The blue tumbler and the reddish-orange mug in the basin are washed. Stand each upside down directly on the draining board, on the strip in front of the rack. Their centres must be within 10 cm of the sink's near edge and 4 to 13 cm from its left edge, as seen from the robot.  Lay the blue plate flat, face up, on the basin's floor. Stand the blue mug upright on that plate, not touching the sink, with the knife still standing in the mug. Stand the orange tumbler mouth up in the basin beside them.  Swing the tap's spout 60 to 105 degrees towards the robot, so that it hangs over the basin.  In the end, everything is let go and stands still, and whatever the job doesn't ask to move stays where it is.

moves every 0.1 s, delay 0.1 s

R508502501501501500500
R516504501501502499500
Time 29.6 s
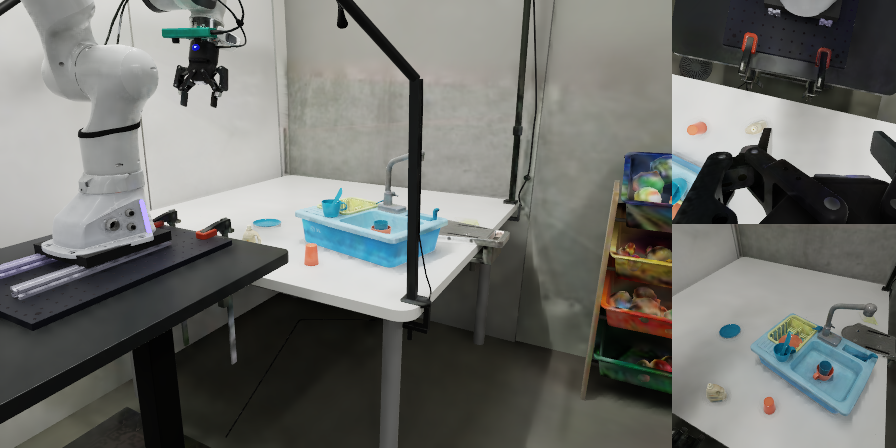C516 R410519571489595472406498533088e373418484

R532507503502504499500
R546510504503505498500
R562513505504507498500
R572515506505507497500
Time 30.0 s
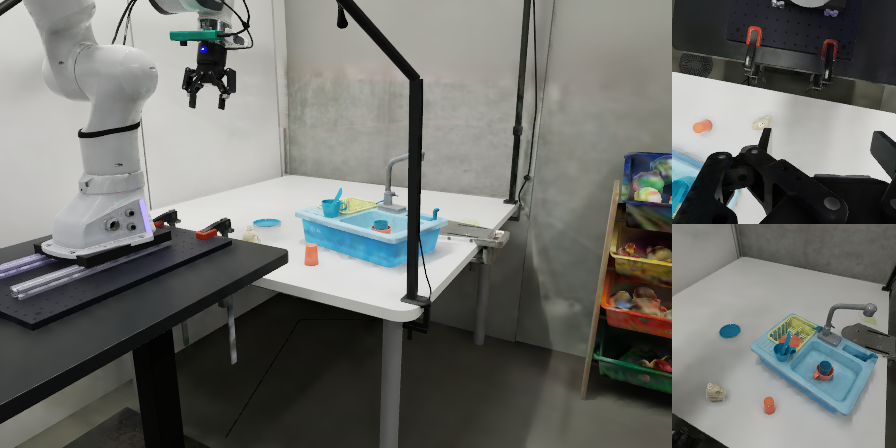C516 R417521572488596476407498537088e375418486

R578515507505508497500
R581515508504508497500
R581515509504508497500
R582516510503508496500
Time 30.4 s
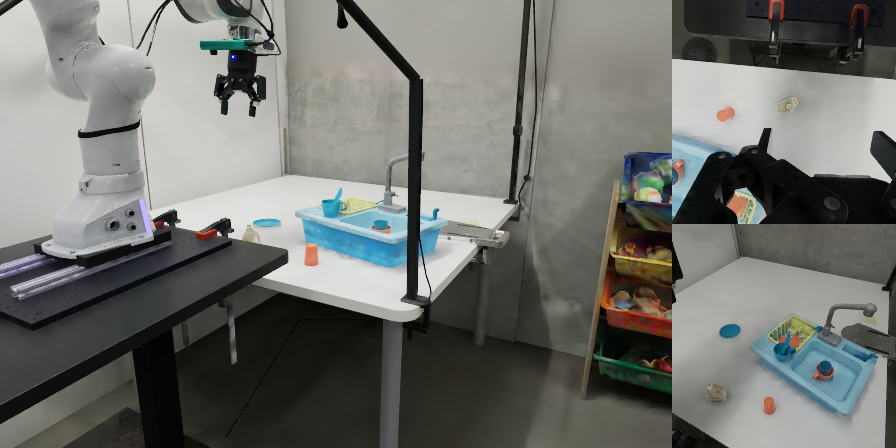C516 R437526573489598483411498546088e380417493

R583517510503508496500
R583517509503508496500
R584517509503508496500
R584517509503508496500
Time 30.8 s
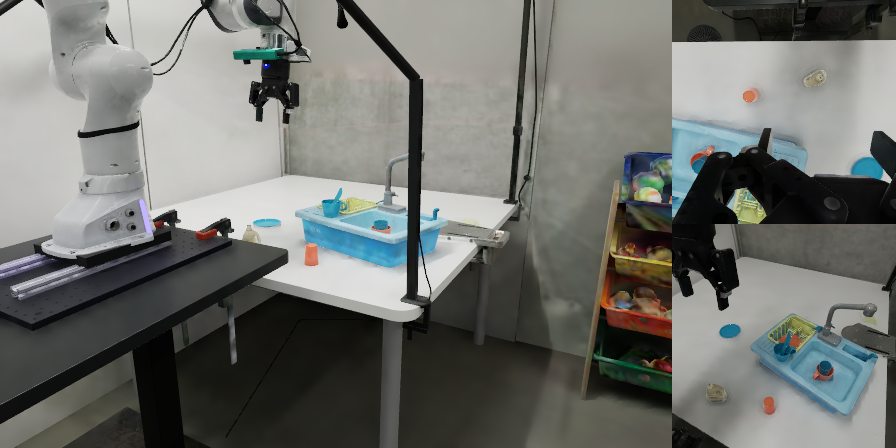C516 R460531575491599489416498554088e388417503

R583517510503508496500
R581517512504508497500
R576517513504508497500
R573517512504508497500
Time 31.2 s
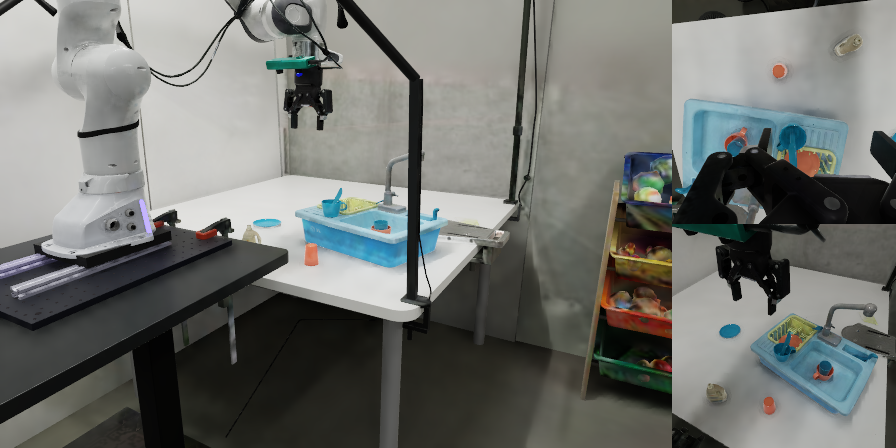C516 R483535576495600493421500562088e399419513

R566515511504507497500
R560513511504506498500
R551511510503505498500
R545509509503504498500
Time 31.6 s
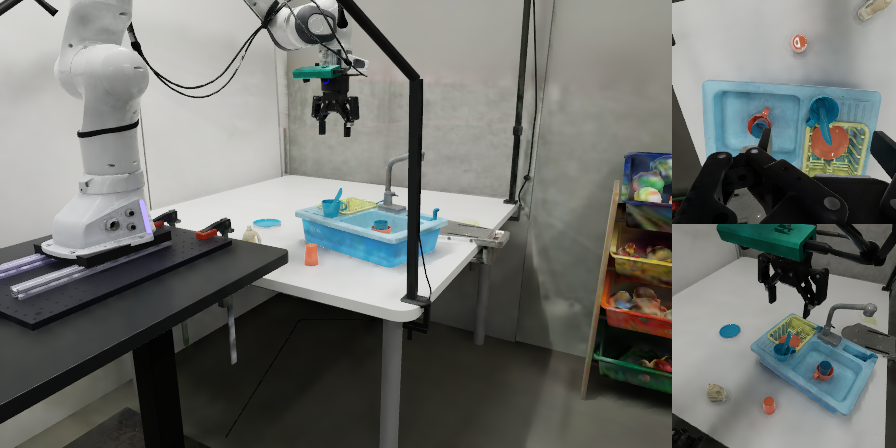C516 R500539577498600497426500568088e408423521

R537508508502503499500
R532506507502502499500
R523504506
R515502504
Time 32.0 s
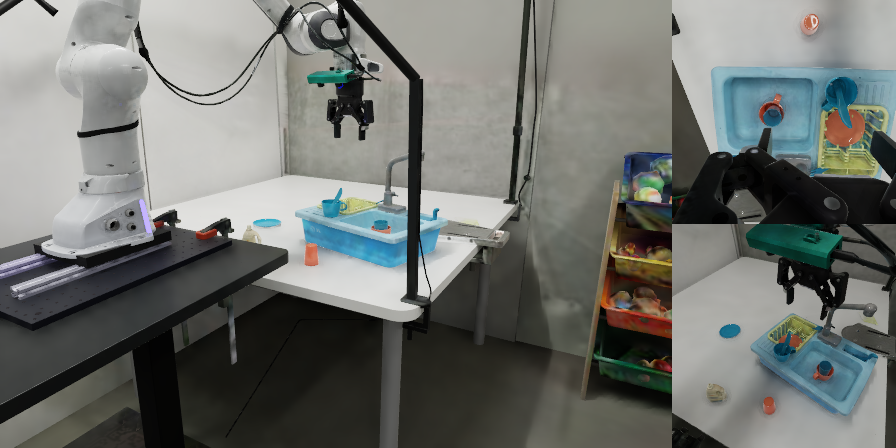C516 R509541579499600498429501570088e414427525

R510501504
R507500503
R506500502
R505500502
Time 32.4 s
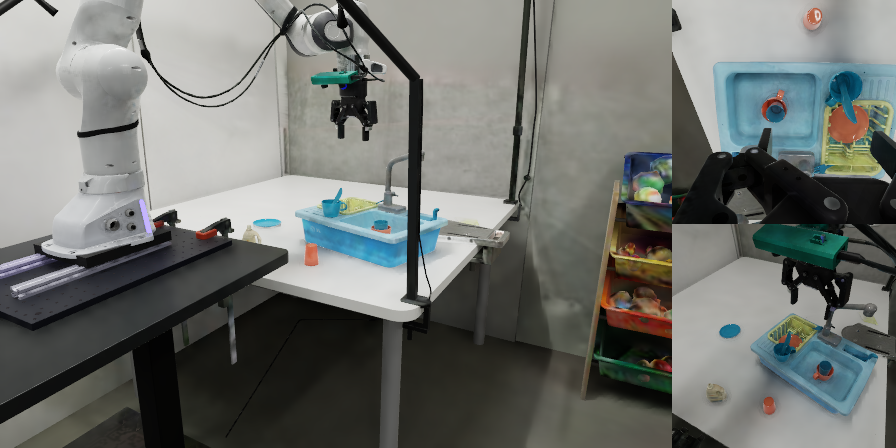C516 R511542579500600498429501571088e415428527

R504501501
R503501500
hold
hold
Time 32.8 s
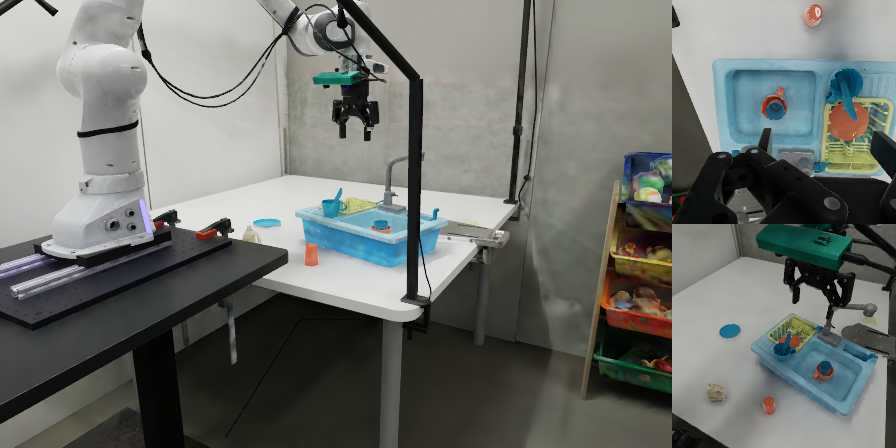C516 R513542579500600499429500570088e416428527

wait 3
R501506500
R504513500
R510527500502503498500
R516538501504506496500
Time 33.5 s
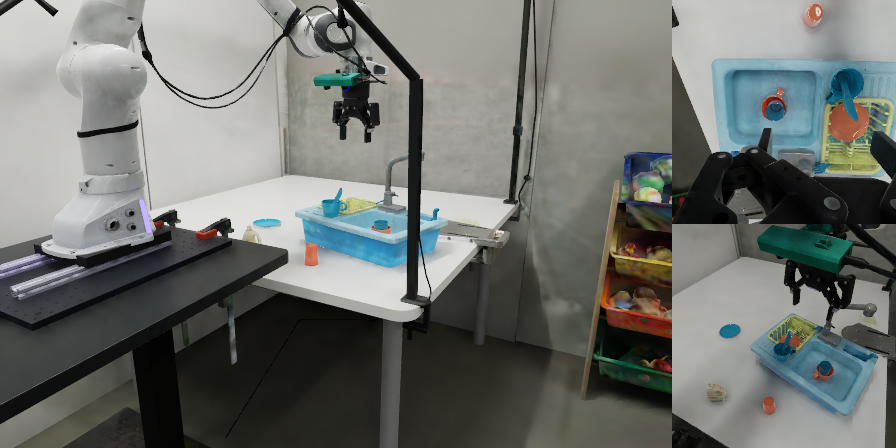C516 R513544580499600500429500571088e417429528

R521552500507512491500
R523562499510518487500
R523567498511521485492
R522568498511522485492
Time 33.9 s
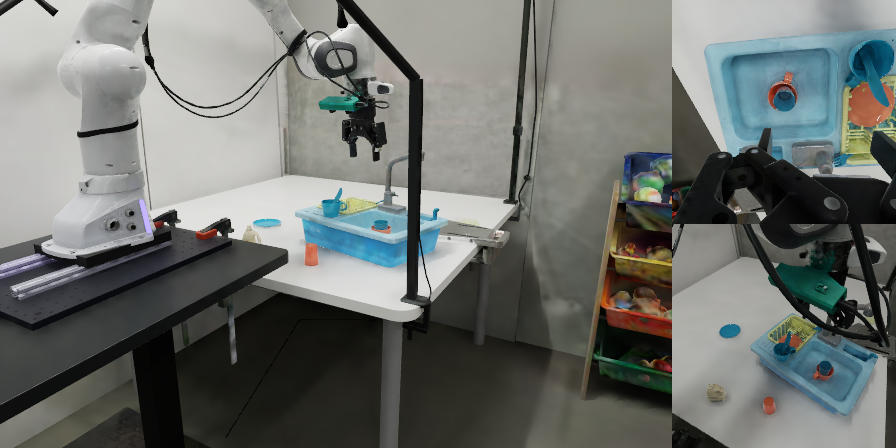C516 R521558580509599507438500578087e422434532

R519563500510522485479
R519558502509521485485
R517550503508520485484
R515544503507519485494
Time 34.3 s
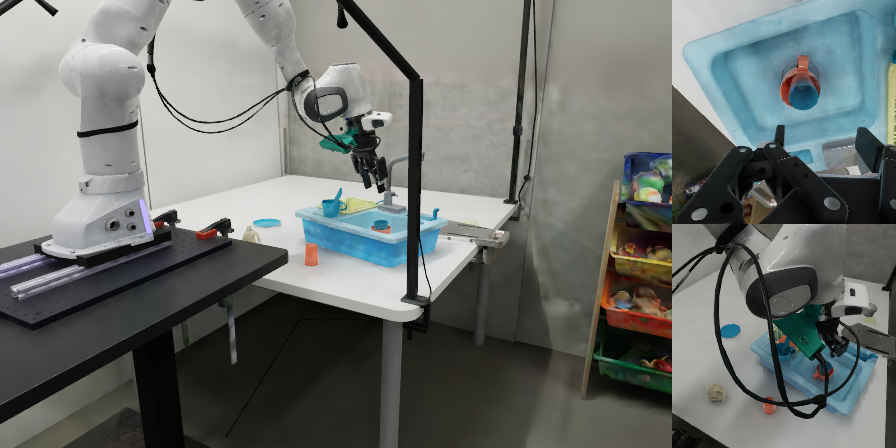C516 R528577579527595513455501589065e429443538

R512537503506517487500
R510531503505515488500
R508523506504510492500
R507518508503506495500
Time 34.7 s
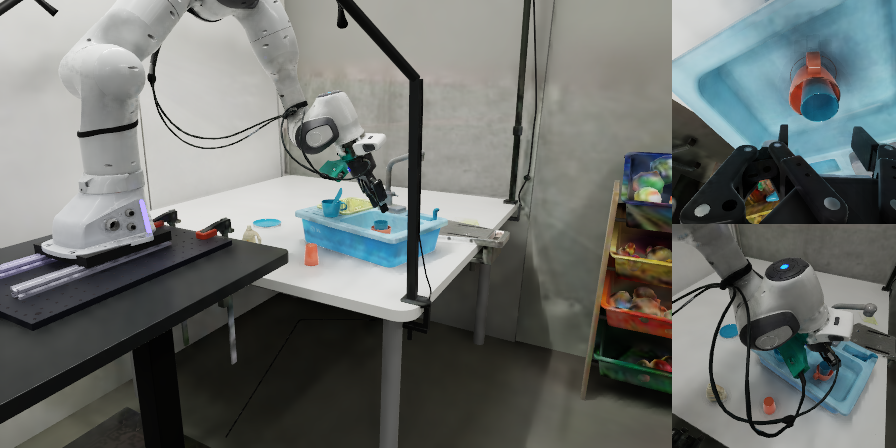C516 R532589578541590511470501595060e434453544

R505509508502503497500
R504503507502502498500
R502499507502502499500
R500497506
